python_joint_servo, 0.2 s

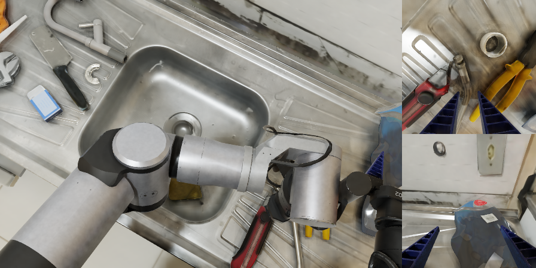R joints -10 -9 -4 -116 -18 45 -96, 533 -217 225, 95 15 -28, 15 -99 -4, 103. L joints -79 15 -63 -71 67 86 -32, 373 -71 124, 6 -4 -100, 78 -63 7, 32. Camera 185 45 1029, 25 14 -96, 49 -87 0
right.servo_j([-0.168, -0.153, -0.062, -2.021, -0.317, 0.778, -1.668])
right.gripper.move(0.103)
left.servo_j([-1.378, 0.263, -1.092, -1.241, 1.166, 1.500, -0.555])
left.gripper.move(0.032)

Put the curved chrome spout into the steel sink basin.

left.servo_j([-1.368, 0.255, -1.101, -1.227, 1.158, 1.485, -0.548])
left.gripper.move(0.031)
